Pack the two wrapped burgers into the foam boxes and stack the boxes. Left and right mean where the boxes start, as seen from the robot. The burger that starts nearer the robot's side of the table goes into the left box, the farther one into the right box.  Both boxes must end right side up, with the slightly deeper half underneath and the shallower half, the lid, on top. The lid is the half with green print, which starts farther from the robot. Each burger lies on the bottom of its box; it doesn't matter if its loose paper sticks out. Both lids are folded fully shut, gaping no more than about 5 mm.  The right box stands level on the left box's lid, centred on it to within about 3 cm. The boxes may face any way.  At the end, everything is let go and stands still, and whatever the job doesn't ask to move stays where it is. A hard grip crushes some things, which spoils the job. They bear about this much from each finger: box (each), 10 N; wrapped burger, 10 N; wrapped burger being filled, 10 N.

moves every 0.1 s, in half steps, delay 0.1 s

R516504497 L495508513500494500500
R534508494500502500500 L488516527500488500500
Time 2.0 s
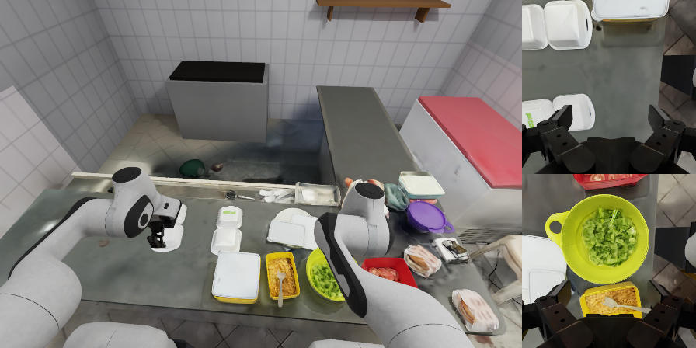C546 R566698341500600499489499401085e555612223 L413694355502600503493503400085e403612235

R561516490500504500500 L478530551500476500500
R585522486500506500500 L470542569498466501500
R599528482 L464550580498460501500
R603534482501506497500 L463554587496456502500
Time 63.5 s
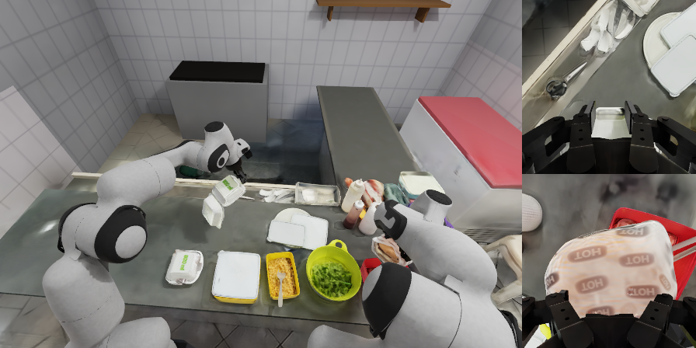C546 R626720352499600498529499404071e565604266 L475700430524596513556497417034e408618316

R393492478503508497500 L444458439520540474500
R393492478503508497500 L433458428520536476500
R390494477503508497500 L426462423520534476500
R390494477503508497500 L423466422521530478500
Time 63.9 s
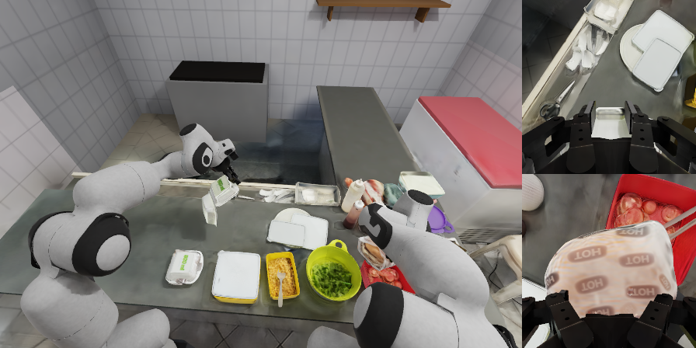C546 R612719351499600498525498403071e559604259 L470693424545589512536495407034e404612306

R391496479504510498500 L423468420517530480500
R391496479504510498500 L424470417513528479500
R390496481504510500500 L426468418511526480500
R388498482503510503500 L427468420510524478500
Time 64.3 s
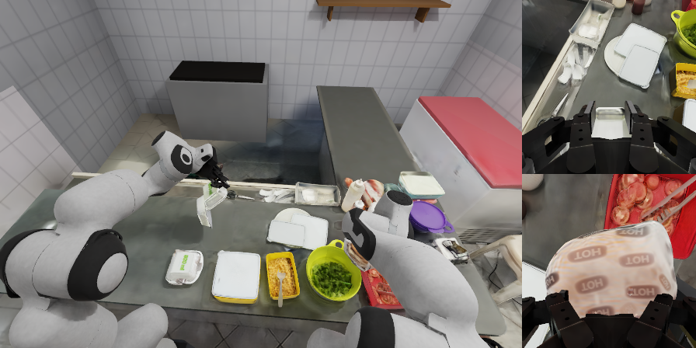C546 R598719350502600498522498402071e555604253 L460689414560579511521497402034e407607293

R386498483503510503500 L427466420510524476500
R386498483504512505500 L430468421507524475500
R386498483502512506500 L431468423507522475500
R387498480502512506500 L433468424504522474500
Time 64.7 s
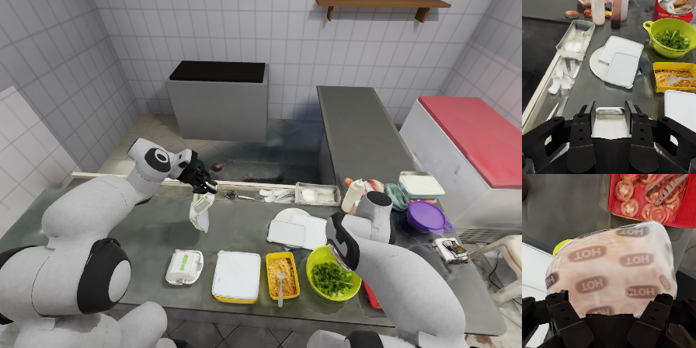C546 R583719350502600499518499402071e551605247 L449685404571570505509498400034e411605286

R389500479502512504500 L433470424504520474500
R389500479502512504500 L434470426504520472500
R389500479500512504500 L434472426504518472500
R389500479500510504500 L433472428501514471500
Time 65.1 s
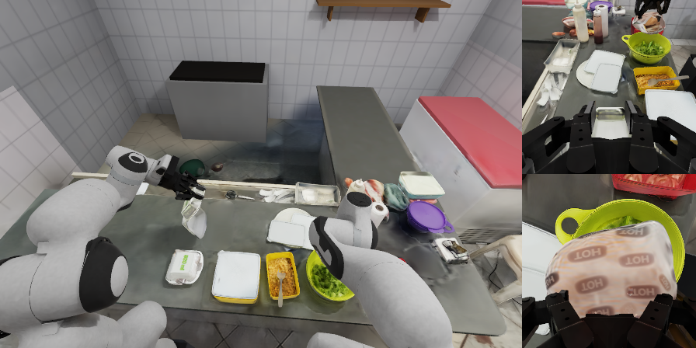C546 R569719350503600500513499401071e549606243 L438682394581559498498499400034e410605284

R391498479500510504500 L432474431500510470500
R393500478500510504500 L432476431500506470500
R393500478500512504500 L433478433500504470500
R396500479500512504500 L433480433499504468500
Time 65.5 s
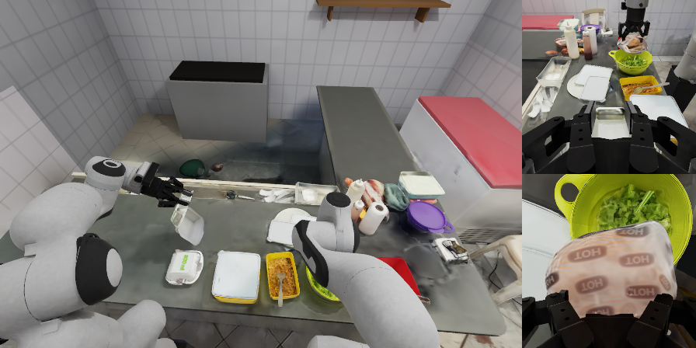C546 R554719350503600500510500400071e548606241 L427679385588547494494500400034e407605284

R396500479500512504500 L433480435499504468500
R396498481500512504500 L432486436497502467500
R395496483500512504500 L430492436497502467500
R395494488500510504500 L429504435497502467500
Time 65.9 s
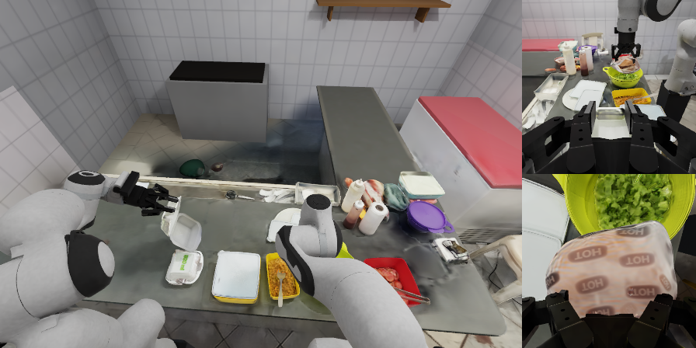C546 R539719349503600500505500400071e547607240 L416676376595532494494501400034e402605284

R394496491498510505500 L428512433497504467500
R394498491498510505500 L428524433498506468500
R392500491496510506500 L429530435496506469500
R392502491494510507500 L430540438495506467500
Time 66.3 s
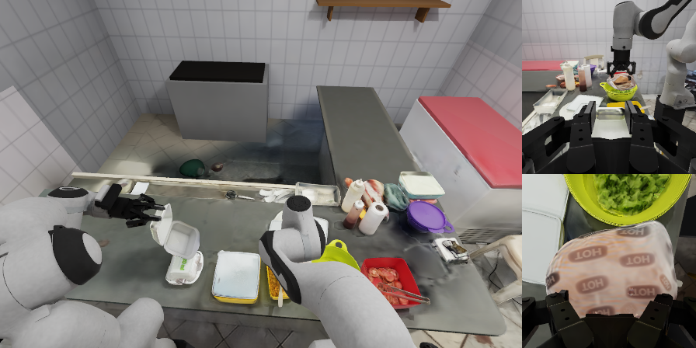C546 R525718348503600502502502400071e546607240 L406678367599516495495501400034e395606286

R392502491494510507500 L431544440495506467500
R393504493494510507500 L434554446497506467500
R393504493494510507500 L435558449497508467500
R391504494494510507500 L438566457497508467500
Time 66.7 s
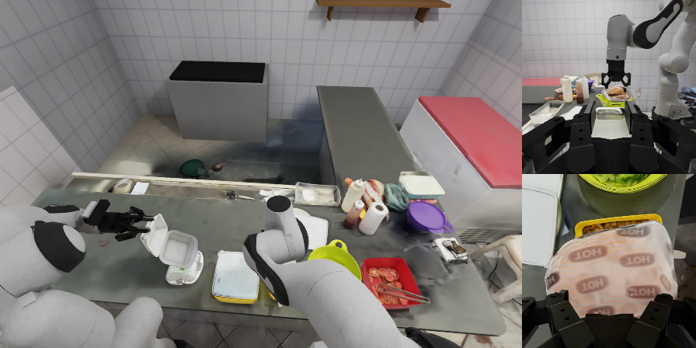C546 R511718348503600502498502400071e545606244 L397685360600501496496501400034e383610290

R391504494496510506500 L440570465497508467500
R396504494496508506500 L451564477497508473500e411562557
R409504495496506506500 L463554485499510481500e432554550
R423504498495506504500 L475544491498510490500
